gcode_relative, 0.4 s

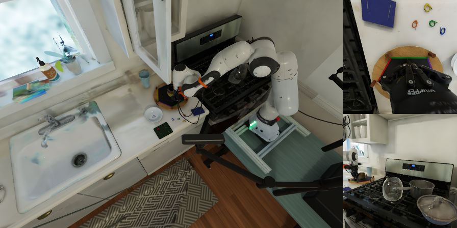R 417 -473 40, -1 -1 -100, 100 0 -1, 1. Camera 867 132 1056, -28 -44 -85, -84 54 0

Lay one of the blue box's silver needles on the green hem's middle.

G91 G1 X0.3 Y0.0 Z0.1 A0.0 B0.0 C0.0 S0.0
